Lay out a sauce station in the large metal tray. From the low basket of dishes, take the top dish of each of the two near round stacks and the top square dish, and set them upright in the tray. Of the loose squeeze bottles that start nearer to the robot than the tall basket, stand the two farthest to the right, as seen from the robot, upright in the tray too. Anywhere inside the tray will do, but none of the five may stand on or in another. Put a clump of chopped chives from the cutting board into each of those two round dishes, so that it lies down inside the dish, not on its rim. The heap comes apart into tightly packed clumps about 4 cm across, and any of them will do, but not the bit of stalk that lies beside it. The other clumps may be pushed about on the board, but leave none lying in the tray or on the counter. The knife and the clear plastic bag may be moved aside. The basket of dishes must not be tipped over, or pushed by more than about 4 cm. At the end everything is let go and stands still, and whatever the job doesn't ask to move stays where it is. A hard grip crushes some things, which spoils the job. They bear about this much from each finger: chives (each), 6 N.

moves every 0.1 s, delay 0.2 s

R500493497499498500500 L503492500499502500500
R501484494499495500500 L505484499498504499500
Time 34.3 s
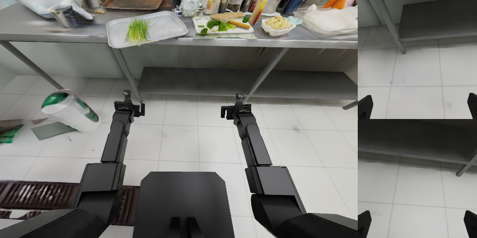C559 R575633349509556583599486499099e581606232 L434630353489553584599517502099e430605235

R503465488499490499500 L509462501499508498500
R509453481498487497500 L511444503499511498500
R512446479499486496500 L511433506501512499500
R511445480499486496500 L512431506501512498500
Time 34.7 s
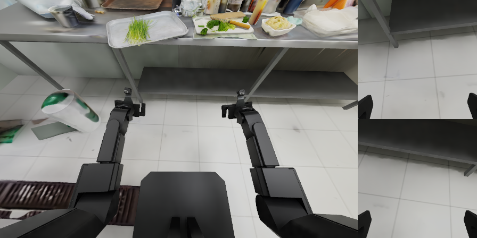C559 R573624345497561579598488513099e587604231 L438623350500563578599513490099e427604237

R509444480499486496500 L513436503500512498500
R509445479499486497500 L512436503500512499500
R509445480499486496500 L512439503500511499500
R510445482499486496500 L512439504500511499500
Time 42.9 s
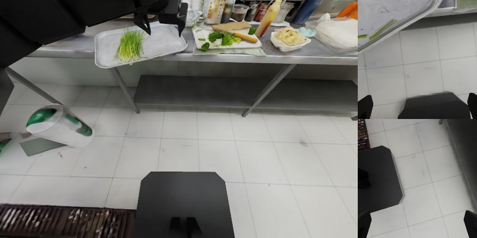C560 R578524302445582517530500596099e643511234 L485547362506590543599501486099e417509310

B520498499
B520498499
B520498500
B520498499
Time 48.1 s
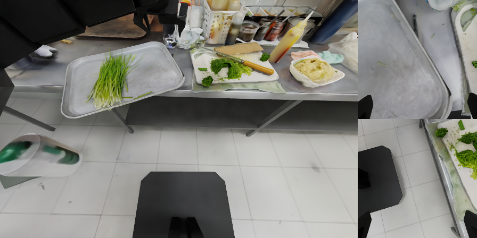C560 R580526303445582517529500596099e645514235 L486549362505590543599501486099e419512310

B520498499
B520498499
B520498499
B520498499
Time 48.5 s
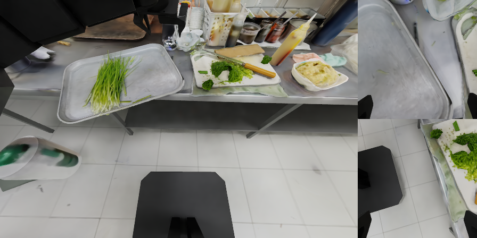C560 R582523302445582517530500596099e647511234 L488547362506590542599501486099e421509309

B520499499
B520499500
B520499500
B520498499
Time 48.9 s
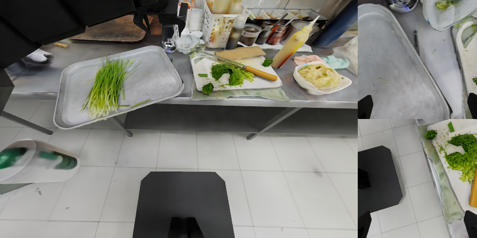C560 R583526300445582517529500596099e648514232 L489550359505590543599501487099e422512306

B520498499
B520498500
B520498500
B521498499
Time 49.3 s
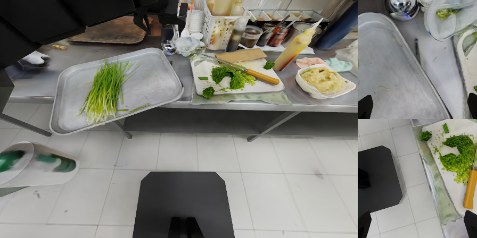C560 R583525297445582517529500596099e649513230 L489548356505590543599501487099e422511303

B521498499
B521498499
B520498499
B520498499
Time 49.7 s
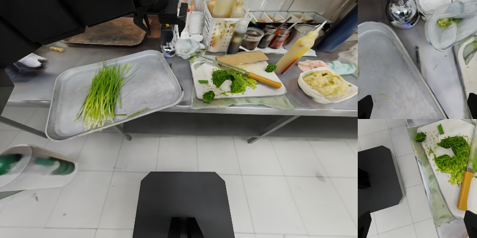C560 R582523301445582517530500595099e646510233 L488546361506590542599501485099e421508309

B520498500
B520498499
B520498499
B520498499
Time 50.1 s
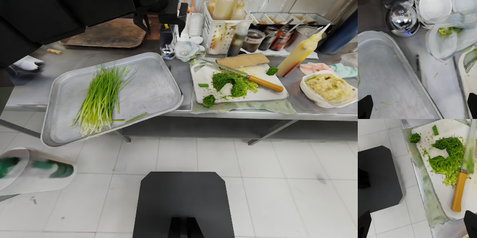C560 R582523301445582517530500595099e646511232 L488546361506590542599501486099e421508308

B520498500
B520498499
B520498499
B520498500
